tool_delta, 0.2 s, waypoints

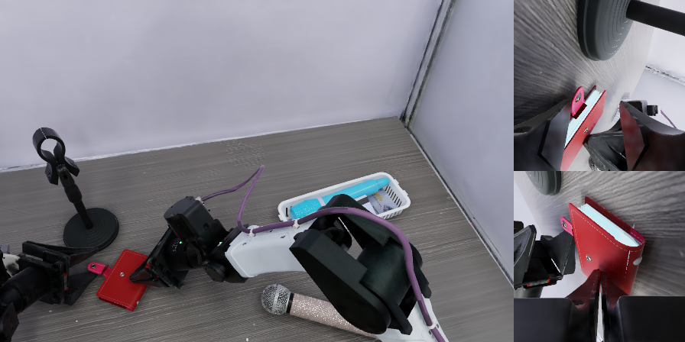R -216 713 398, -76 60 27, 56 80 -21, 0. L -315 709 419, 29 49 82, 12 -87 48, 49. Camera 741, 0 73 68, 100 -1 0

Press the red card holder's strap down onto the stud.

R500529506491500502500 L490535486491501505501
